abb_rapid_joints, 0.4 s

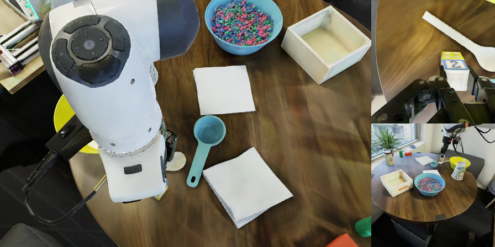R joints -8 40 -16 -70 14 113 -32, 724 -240 53, 8 1 -100, -11 99 0, 30. Camera 881 -328 615, -30 33 -89, 74 67 0
MoveAbsJ [-8.2,39.6,-16.0,-69.5,13.5,112.9,-32.3], vmax, fine, tool0;
g_MoveTo 30.0;

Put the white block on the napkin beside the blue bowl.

MoveAbsJ [-6.6,37.1,-16.4,-70.6,12.8,111.6,-29.3], vmax, fine, tool0;
g_MoveTo 0.4;
